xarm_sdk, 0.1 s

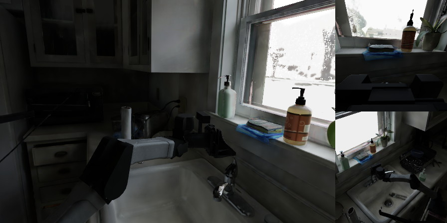R 705 7 198, 83 -56 0, -56 -82 6, 42. Camera 80 -370 503, 63 74 -23, 77 -64 3
arm.set_servo_cartesian([705.1, 6.6, 198.4, 91.2, -86.3, 54.5])
arm.set_gripper_position(484)

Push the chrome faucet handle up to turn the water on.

arm.set_servo_cartesian([702.0, 8.7, 182.5, 110.9, -84.0, 34.2])
arm.set_gripper_position(476)
